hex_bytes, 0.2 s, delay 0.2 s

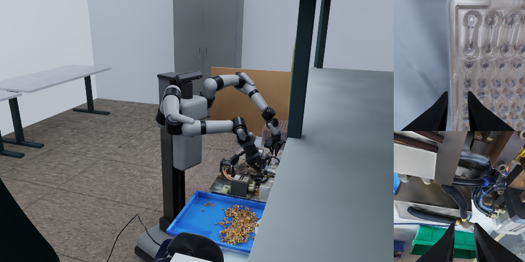R 295 733 1479, 42 91 -5, 12 0 99, 21. L 463 841 1905, -1 100 1, -79 -1 62, 21. Base. Camera 881, 0 34 94, 100 0 0

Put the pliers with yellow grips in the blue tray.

800800800800800800C4D8087FE81A806804802C08800800800
